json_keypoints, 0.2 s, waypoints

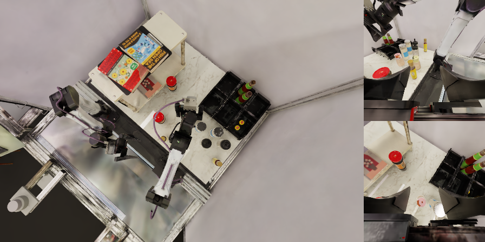R 360 -162 249, 77 42 -49, 53 -84 11, 85. L 1 -87 219, 48 -86 17, -87 -49 -2, 86. Camera 200 -243 1024, 9 9 -99, 64 -77 -1
{"right": {"points": [268.6, -213.0, 306.9, 332.3, -118.3, 242.7, 388.5, -206.3, 254.5]}, "left": {"points": [-56.7, 16.7, 198.7, -45.4, -112.4, 218.5, 46.9, -60.8, 220.1]}}

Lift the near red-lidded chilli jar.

{"right": {"points": [204.1, -176.6, 297.4, 236.3, -84.0, 210.2, 306.4, -163.3, 216.4]}, "left": {"points": [-56.7, 16.7, 198.7, -45.4, -112.4, 218.5, 46.8, -60.8, 220.1]}}
